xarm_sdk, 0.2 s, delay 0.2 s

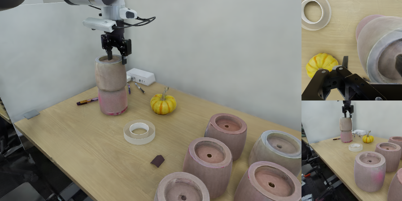R 630 213 264, -1 2 -100, -2 100 2, 77. Camera 76 -368 556, 69 50 -52, 59 -81 0
arm.set_servo_cartesian([630.4, 213.2, 264.3, 178.6, -0.5, -179.0])
arm.set_gripper_position(738)

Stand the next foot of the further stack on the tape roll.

arm.set_servo_cartesian([633.4, 213.1, 257.8, 180.3, 0.1, -180.1])
arm.set_gripper_position(733)
